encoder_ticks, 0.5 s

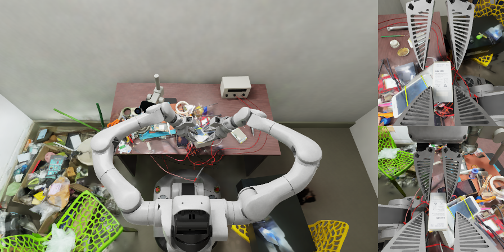R joints 56 -62 -137 -113 61 -23 43, 476 -102 193, 6 55 -83, 100 -9 2, 60. L joints -15 45 87 -106 -45 45 -52, 477 -42 175, -5 -54 -84, -100 9 0, 41. Camera -105 27 1388, 48 -2 -88, 0 -100 2
2682,1340,486,762,2747,1789,2538,60,1880,2558,3032,842,1538,2555,1456,41

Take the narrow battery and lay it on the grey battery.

2641,1367,494,772,2757,1808,2511,60,1880,2558,3032,842,1538,2555,1456,29
